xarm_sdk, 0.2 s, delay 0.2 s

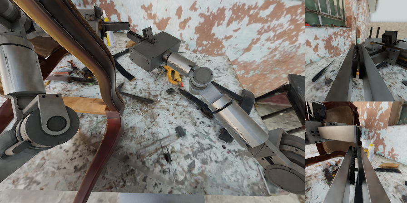R 671 163 265, 70 72 0, 72 -70 0, 4. L 678 180 292, 18 -98 0, -98 -18 1, 3. Camera 243 122 482, 53 -10 -84, -5 -100 8
right.set_servo_cartesian([671.1, 162.5, 265.3, -28.5, -89.9, -105.7])
right.set_gripper_position(34)
left.set_servo_cartesian([677.6, 179.5, 292.2, 71.5, -89.5, 28.9])
left.set_gripper_position(23)

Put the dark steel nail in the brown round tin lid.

right.set_servo_cartesian([670.0, 162.7, 265.4, -28.4, -89.9, -105.8])
right.set_gripper_position(163)
left.set_servo_cartesian([677.6, 179.5, 292.2, -4.2, -89.8, 104.6])
left.set_gripper_position(0)
